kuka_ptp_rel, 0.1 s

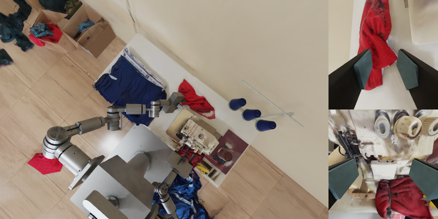R joints 89 -94 24 106 -58 -79 -119, 352 -186 140, 89 1 -46, 1 -100 0, 82. L joints -127 -105 146 -46 -14 39 40, 599 41 45, 50 -45 -74, -84 -5 -54, 40. Camera 369 26 1308, 9 7 -99, 63 -78 0

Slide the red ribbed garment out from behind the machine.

L: PTP_REL {A1 -0.07, A2 -0.11, A3 -0.02, A4 0.37, A5 -0.07, A6 -0.25, A7 0.07}
L: GRIP(39.7)
